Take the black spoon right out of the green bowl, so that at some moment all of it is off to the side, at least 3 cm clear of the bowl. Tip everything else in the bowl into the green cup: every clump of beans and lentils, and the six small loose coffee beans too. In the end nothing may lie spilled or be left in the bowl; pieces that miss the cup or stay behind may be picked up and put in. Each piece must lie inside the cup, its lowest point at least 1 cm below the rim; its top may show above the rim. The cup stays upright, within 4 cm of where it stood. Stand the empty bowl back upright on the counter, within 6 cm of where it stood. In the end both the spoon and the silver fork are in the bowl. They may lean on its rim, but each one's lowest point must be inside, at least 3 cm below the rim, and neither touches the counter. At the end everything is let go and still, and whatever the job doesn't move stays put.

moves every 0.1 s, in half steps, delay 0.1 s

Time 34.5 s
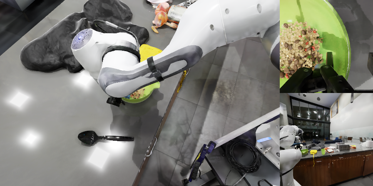C559 R482667340525597502467511406044e579566326

R509522505498494504500
R509522505500494503500
R508518507500494503500
R505512506500494503500
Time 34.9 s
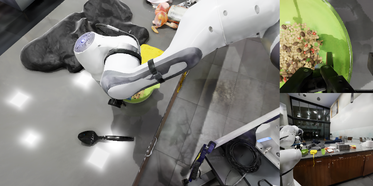C559 R483670340525597503467511406044e579566326

R504508505498494504500
R502504506498496504500
R502504506498496504500
R502504506498496504500
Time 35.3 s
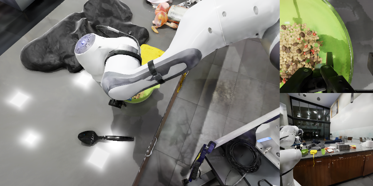C559 R483670340525597503467511406044e579566326

R504502505
R506500501
R507496499
R506492498
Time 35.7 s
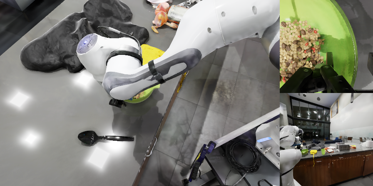C559 R483672341523597503469510406044e579566327

R505492496
R503492498
R502496496
R500500497
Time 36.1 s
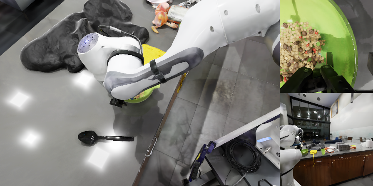C559 R483671341523597503469510405044e580565327

hold
R499504498
R499502498
hold
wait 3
